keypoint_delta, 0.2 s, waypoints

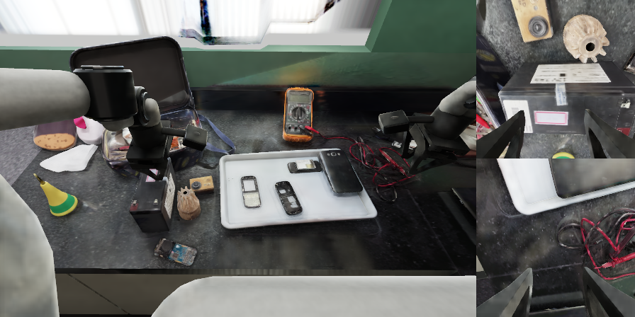R 379 372 349, -8 100 0, 16 1 99, 45. L -169 388 348, -2 100 7, 3 7 -100, 53. Base. Camera 523, 0 72 69, 100 -1 0

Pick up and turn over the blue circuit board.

R500500500499500496501500505 L508500476496500492506501501 B500500500
